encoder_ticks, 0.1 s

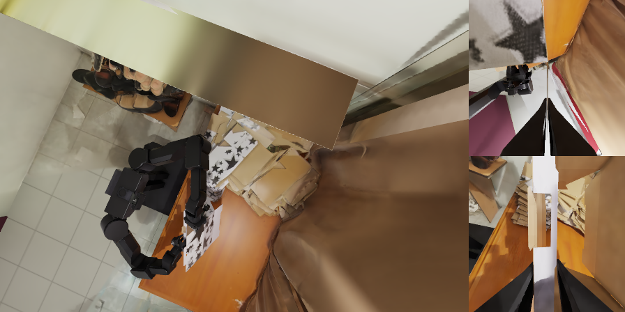R joints -45 42 27 -104 -75 59 67, 391 -129 255, 18 79 -58, 93 5 35, 30. L joints 114 -32 -87 93 -90 29 46, 440 -15 460, 29 -73 -62, 90 0 43, 2. Camera 500 344 1629, -3 7 -100, 92 39 0
1533,2523,2354,865,1194,2716,2816,30,3344,1686,1054,3109,1024,2376,2569,2

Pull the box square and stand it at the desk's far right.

1543,2516,2357,865,1200,2711,2812,8,3344,1686,1053,3109,1024,2376,2568,1
